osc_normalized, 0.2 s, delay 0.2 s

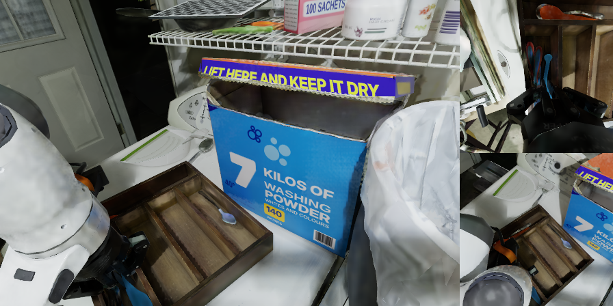R 256 -193 21, 16 15 -98, 95 -28 11, 13. Camera 202 -516 433, 60 56 -56, 63 -77 -9

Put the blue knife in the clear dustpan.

[0.001, 0.018, 0.186, 0.004, 0.002, 0.003, 1.00]
